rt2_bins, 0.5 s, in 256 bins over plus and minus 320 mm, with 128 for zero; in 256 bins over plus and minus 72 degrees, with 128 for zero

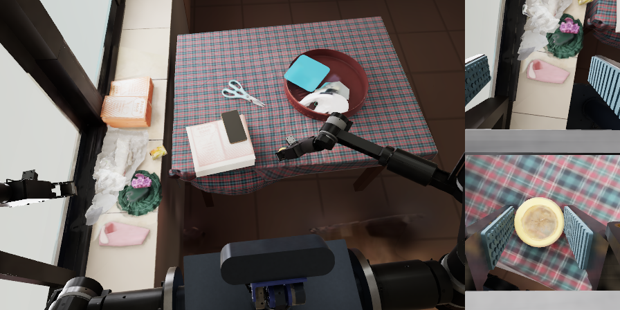R 550 -182 20, 39 18 -91, 42 -91 0, 45. L 305 498 410, 32 -1 -95, 8 -100 3, 84. Camera -24 59 1212, 44 -2 -90, -10 -99 -2

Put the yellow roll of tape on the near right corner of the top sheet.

0 128 128 130 128 128 128 132 128 128 128 128 128 128 0
